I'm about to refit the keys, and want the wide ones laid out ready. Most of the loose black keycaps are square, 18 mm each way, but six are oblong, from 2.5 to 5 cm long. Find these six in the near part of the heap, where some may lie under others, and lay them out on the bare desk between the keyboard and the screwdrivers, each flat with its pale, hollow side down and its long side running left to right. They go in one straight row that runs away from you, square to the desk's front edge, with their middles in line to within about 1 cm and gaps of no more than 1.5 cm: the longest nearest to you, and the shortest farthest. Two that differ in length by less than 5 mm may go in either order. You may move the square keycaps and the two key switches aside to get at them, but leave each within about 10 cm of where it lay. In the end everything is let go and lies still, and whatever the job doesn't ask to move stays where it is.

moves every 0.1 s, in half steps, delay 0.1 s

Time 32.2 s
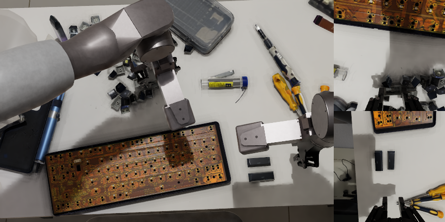C575 R564752300497600497493503600021e625656255 L497766340500600500406500465033e437663297

L500502498500500500494
L500502498500500500494
L500502498500500500504
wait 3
R485484511502524506511 L502466496504504498500
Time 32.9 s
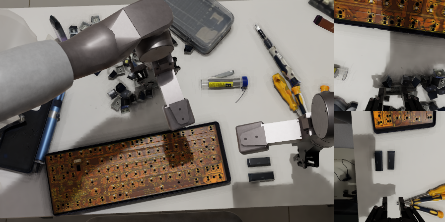C575 R564752300497600497493503600021e625656255 L497766340500600500406500465033e436662297

R469468520505548512511 L503430492508510497500
R462462527505554516507 L513420489522526492500
R462462525501552516500 L519436481533540488500
R460464525487548521500 L520452467535546485500
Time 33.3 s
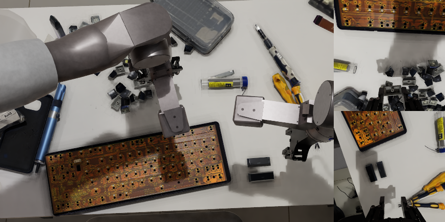C575 R558746303489599501525502597031e625657255 L499756339505599511403507478033e430655296

R458466527478544526500 L518458465535546487500
R462470533472540528500 L518462465535546487500
R462474531468534530500 L520464465535546485500
R462476531464528533500 L518468465535544485500
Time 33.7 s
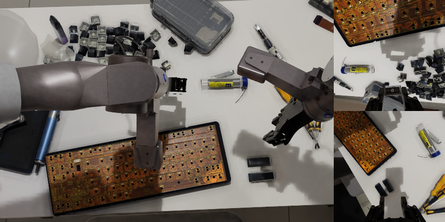C575 R549739307469594490550526583031e623659258 L503748333522592533403518515033e419647292

R462478531462526535500 L517470463535544487500
R464480531461524537500 L517470463535544487500
R466482529461522537500 L516470465535544487500e454502479
R466484527460520535500e471502546 L514472465535544487500e452512477
